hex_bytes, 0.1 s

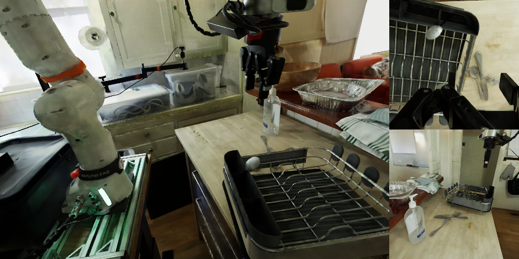R 139 143 480, -2 99 16, -26 -16 95, 55. Camera 507, -5 44 90, 99 11 0

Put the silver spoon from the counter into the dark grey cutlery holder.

78984987D82E7EA7AC78D
